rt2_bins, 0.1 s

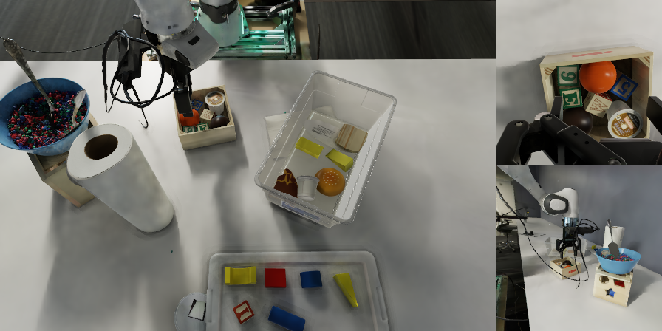R 441 -39 104, -2 -2 -100, -99 -12 2, 85. Camera 918 110 670, -48 -2 -88, -1 100 -1

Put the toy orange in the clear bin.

0 126 127 126 128 128 128 7
